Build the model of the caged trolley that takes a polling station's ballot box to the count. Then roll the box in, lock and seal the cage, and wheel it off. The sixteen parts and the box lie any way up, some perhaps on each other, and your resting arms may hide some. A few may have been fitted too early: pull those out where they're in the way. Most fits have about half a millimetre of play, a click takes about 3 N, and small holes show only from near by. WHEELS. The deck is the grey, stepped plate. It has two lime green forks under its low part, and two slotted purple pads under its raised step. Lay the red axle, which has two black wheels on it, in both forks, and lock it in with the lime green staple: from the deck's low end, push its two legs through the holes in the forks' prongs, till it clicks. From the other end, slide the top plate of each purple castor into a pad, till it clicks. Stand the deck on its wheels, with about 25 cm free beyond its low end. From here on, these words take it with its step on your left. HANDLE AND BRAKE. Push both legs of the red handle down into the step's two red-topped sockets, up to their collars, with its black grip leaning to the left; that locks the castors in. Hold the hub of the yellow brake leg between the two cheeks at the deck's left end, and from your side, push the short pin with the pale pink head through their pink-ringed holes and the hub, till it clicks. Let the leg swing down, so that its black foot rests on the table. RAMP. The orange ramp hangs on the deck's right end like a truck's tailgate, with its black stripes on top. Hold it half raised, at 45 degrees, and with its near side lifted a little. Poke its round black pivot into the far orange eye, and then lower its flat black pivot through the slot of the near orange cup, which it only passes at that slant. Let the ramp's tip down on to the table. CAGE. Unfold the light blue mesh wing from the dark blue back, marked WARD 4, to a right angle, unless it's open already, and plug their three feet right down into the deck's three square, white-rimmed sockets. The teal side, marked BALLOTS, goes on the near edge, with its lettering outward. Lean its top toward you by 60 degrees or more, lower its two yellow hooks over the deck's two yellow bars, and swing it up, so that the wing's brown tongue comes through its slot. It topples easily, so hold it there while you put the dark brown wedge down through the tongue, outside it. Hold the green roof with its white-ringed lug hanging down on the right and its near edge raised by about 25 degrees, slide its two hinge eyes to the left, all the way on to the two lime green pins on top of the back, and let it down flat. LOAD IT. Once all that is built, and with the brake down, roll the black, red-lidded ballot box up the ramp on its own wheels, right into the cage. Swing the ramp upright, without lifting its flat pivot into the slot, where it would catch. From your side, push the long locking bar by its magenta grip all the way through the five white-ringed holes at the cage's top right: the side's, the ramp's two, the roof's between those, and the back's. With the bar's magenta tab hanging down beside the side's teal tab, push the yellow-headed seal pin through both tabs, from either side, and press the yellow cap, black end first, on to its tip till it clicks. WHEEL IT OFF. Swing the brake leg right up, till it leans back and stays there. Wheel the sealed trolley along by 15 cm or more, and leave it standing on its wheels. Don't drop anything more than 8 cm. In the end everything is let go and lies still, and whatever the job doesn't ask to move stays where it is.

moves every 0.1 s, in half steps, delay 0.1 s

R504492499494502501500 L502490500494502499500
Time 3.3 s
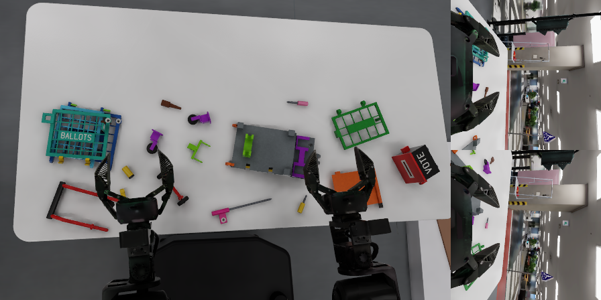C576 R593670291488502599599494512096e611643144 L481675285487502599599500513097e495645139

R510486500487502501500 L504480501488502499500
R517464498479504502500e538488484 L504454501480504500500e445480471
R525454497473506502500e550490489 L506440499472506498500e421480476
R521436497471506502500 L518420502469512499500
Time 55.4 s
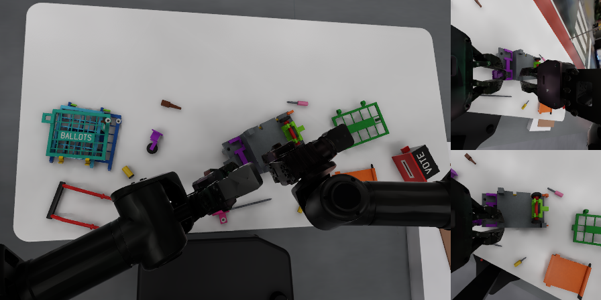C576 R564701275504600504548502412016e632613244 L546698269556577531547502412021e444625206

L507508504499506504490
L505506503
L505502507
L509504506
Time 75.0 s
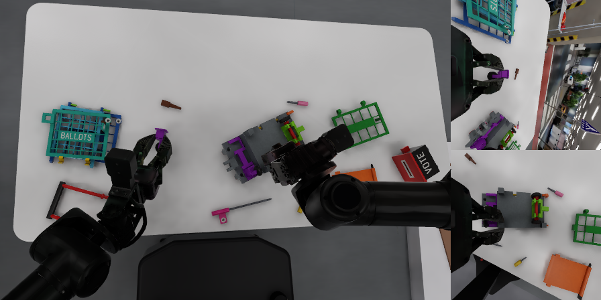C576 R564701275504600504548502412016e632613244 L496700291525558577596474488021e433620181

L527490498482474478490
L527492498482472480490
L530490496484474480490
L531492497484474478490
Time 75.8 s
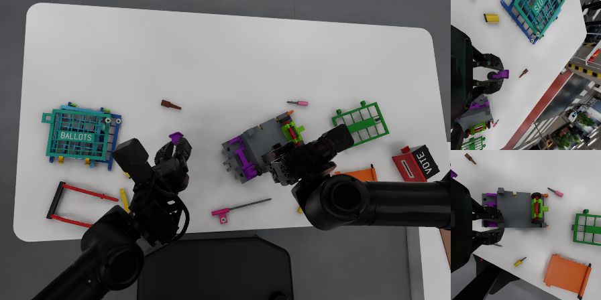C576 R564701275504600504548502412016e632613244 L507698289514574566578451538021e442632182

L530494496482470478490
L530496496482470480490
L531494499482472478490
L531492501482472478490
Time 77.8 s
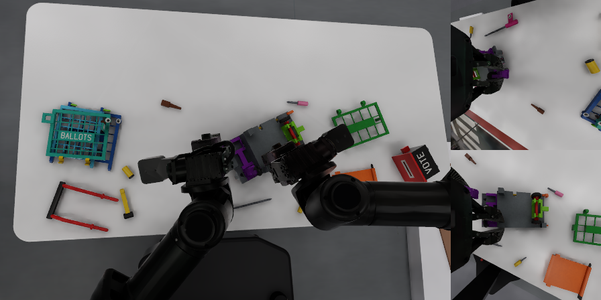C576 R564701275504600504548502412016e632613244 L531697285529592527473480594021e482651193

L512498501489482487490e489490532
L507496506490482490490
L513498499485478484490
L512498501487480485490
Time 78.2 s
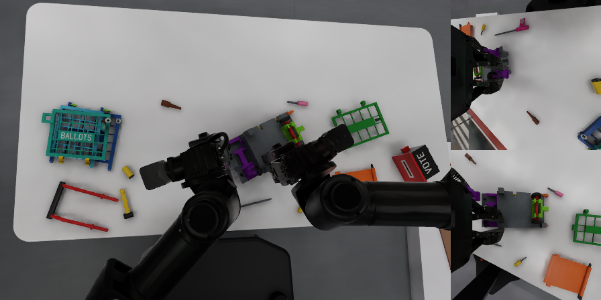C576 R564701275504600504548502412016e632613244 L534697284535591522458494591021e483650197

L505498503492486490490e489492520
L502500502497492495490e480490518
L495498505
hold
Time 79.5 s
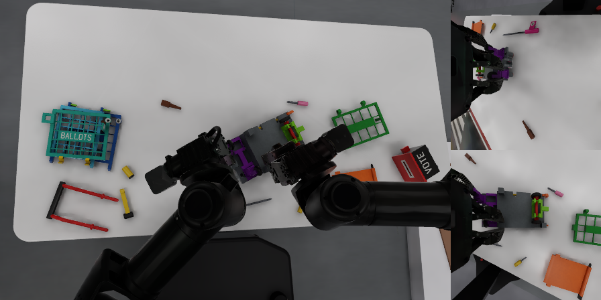C576 R564701275504600504548502412016e632613244 L537699285540589521452500588021e481649201

L513502507
L513502505e494492517
L511502505e492492517
L513502507
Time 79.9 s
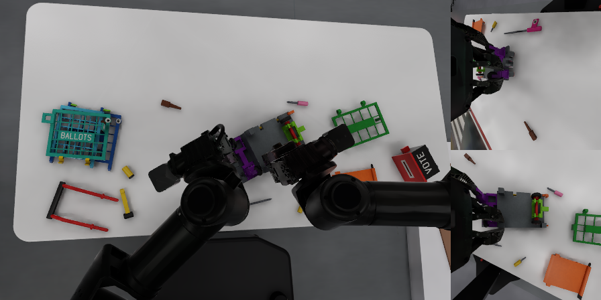C576 R564701275504600504547502412016e632613244 L538700286539589522451500587021e481648203

L513502505
L511502505
L509502504
L508502502
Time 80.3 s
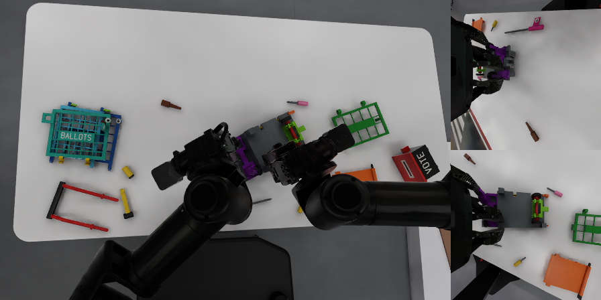C576 R564701275504600505547502412016e632613244 L540700287539589522452500588021e481647204

L506500501e496496507
L504500501e494496507
hold
hold
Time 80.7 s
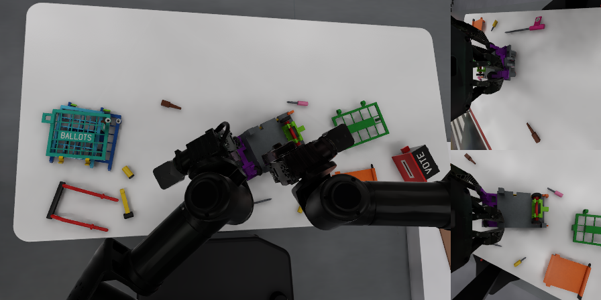C576 R564701275504600504548502412016e632613244 L541700287539589521452500588021e481647205

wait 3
L502500500500500500514
L502500500500500500510
L500500500500500500508
hold
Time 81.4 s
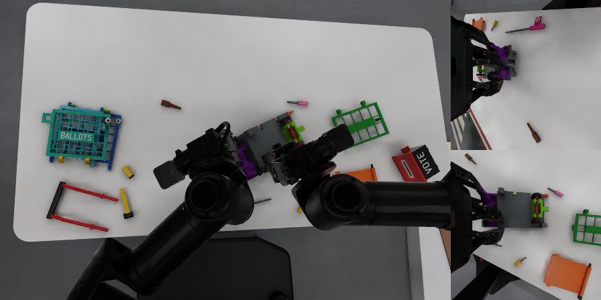C576 R564701275504600504548502412016e632613244 L541700287539589522452500588030e480647205

hold
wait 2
L495500497503500497500
L491500494506500491500
L480502487508500483500
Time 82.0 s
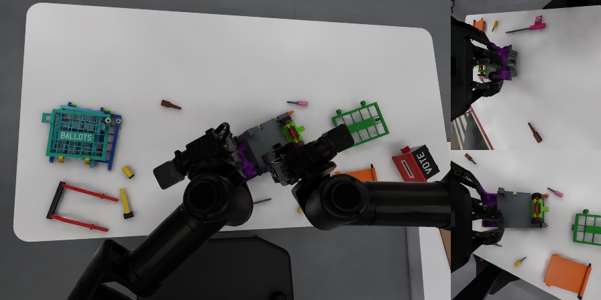C576 R564701275504600504548502412016e632613244 L541700287541588523452499588030e480647203

L475502484511500480500
L470504487510498484500
L476504487507498487500
L485502493501498494478
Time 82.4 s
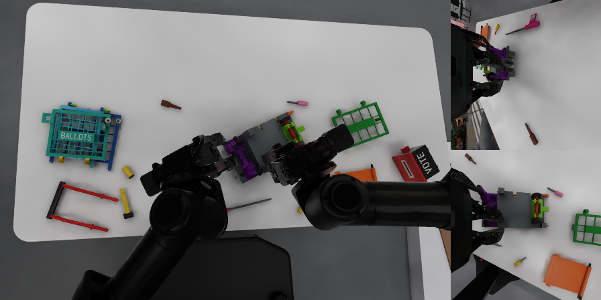C576 R564701275504600504548502412016e632613244 L537699285553580529453499588030e476650192

L491504496498498500478e489498495
L496502499500500500483
hold
hold
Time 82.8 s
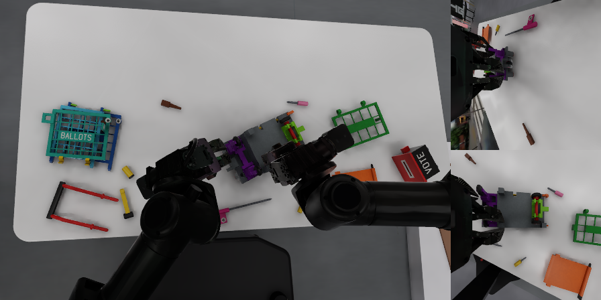C576 R564701275504600504548502412016e632613244 L536700284553579529453499588006e475650190

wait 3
L502500500
L503500503
L509502506
L513502507
L516502510
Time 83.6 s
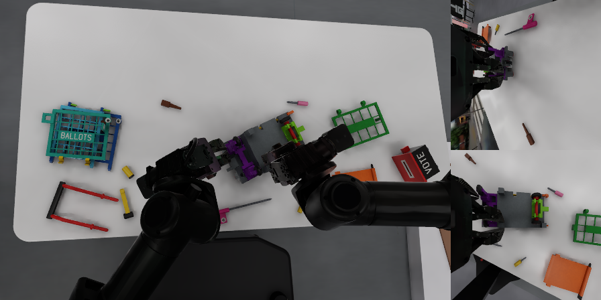C576 R564701275504600504548502412016e632613244 L537700285553580529452499588005e475650190

L518502510
L518500510
L520500511e500496518
L515500507e494494517
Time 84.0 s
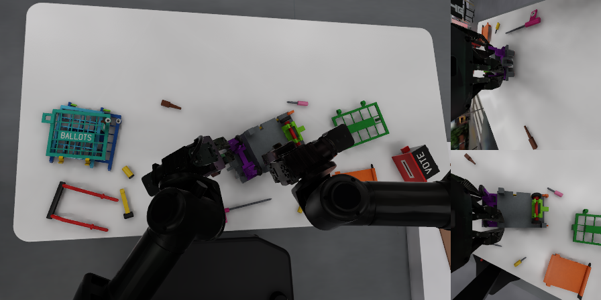C576 R564701275504600504548502412016e632613244 L540701286553579529452500588005e477650192

L508500508
L510502508
L513500507
L513498505
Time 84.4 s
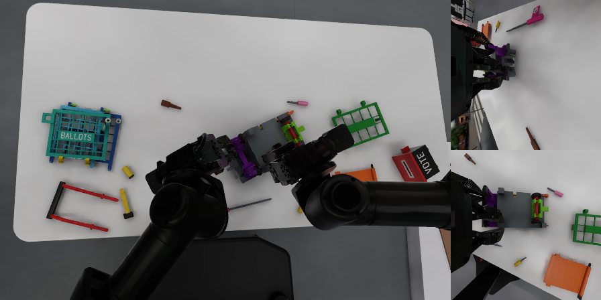C576 R564701275504600505547502412016e632613244 L541702288553580529452499588005e476650194

L512498503
L510498502
L510498502
L510498502
L510498502
L510498502
L510498502
L510498500
L510498500
L510498500
L510498500
L510498500
L510498500
L503490497
L495484493
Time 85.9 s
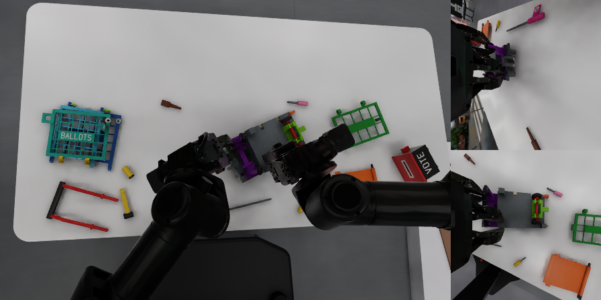C576 R564701275504600505548502412016e632613244 L541701288553580529452499588005e476650194

L483470486
L469462483
R505502503 L465456484
R505502503 L467454482
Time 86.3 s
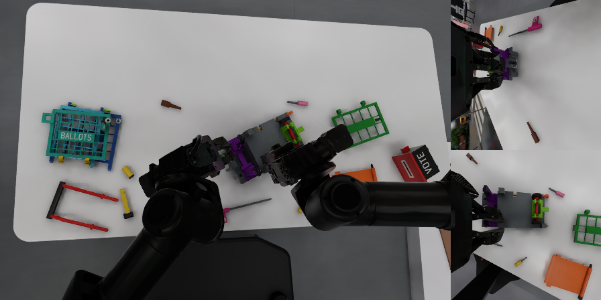C576 R563700274504600504548502413016e632613244 L537695285553580529453499588005e472649192

R503500503 L474464486
R503500503 L481474492
R503490503 L491488496
R502482502 L496496499
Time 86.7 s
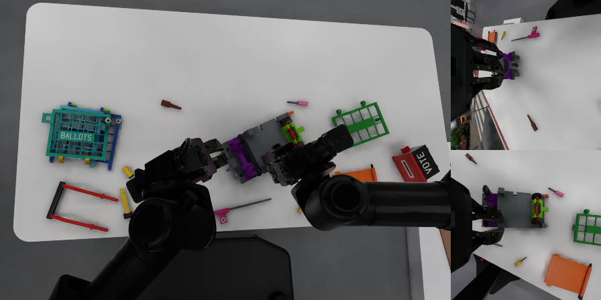C576 R563700274504600504548502412016e632612244 L533689282553579529453499588005e468647191

R502464502507498504490
R503450503513498507490
R506448501522500511490
R508452500529500515490
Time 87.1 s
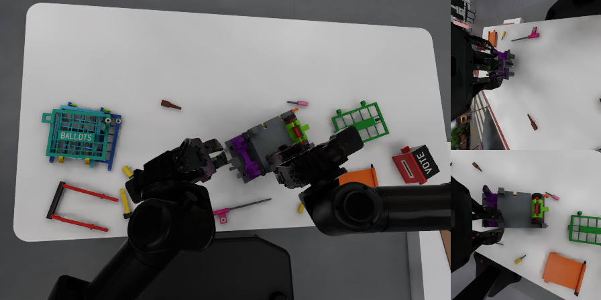C576 R564692275500599514547512413016e637610243 L532689282553579529453499588005e468647191

R510458494531498515490 L502498502504502499500
R510464490531498517490 L503494503511506498500
R508468492531498517490 L505490503521512498500
R510472494531500517490 L505486505527516498500
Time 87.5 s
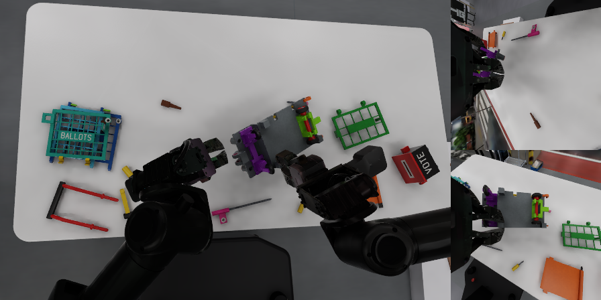C576 R566685276490593535545535418016e645610238 L533687283555577532456494589005e467647188

R509476498531498515490 L505486503530518496500
R508480500531498515490 L503486505532520495500
R507482504531500517490e538534441 L503488505532520495500
R507484506531500517490e538540433 L499490504531518497500
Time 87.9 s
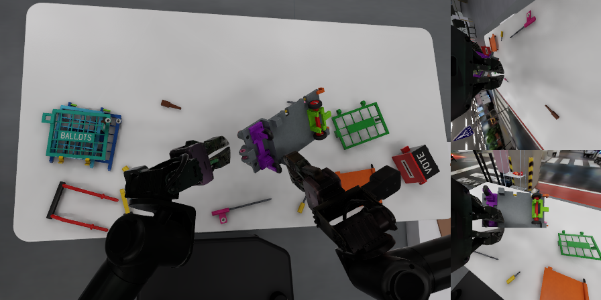C576 R567677279477577559539563433016e654613229 L535683285563565542470471591005e463647179

R507490508531500517490 L501490504531518497540e495498466
R505490513531500517490 L503490505531520497540e498500473
R504490519531500515490 L503488507532518495533
R505492524533502516490 L503488507534518495514
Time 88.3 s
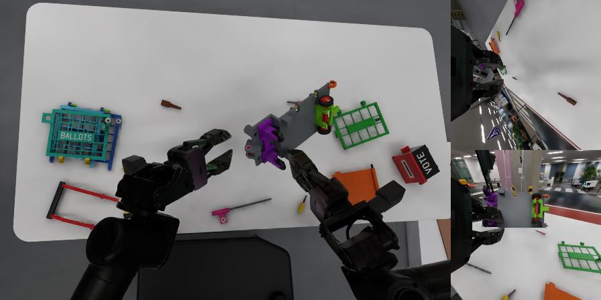C576 R567675281469561573532579448016e659619218 L536680286571554546480453586037e460646175

R502494527533502518490e512530439 L503490507531520497505
R504500528531500515490e509530443 L503490507531520497500
R507502534533502516490 L504484511534520495500e499498522
R506502538533502516490 L505486507533520497500e502500529
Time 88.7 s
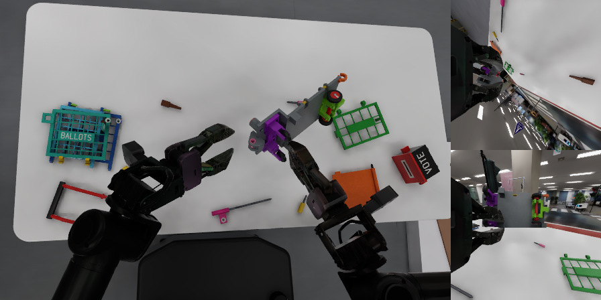C576 R567673287463537585521593469016e661624209 L538676287579540546490433574046e457644177

R499502541533502518490 L503482513534518495500
R497502542533500518490 L505482513534518495500
R496506544531500515490 L506486512531520497500
R498508545532502513490 L508484512531520497500
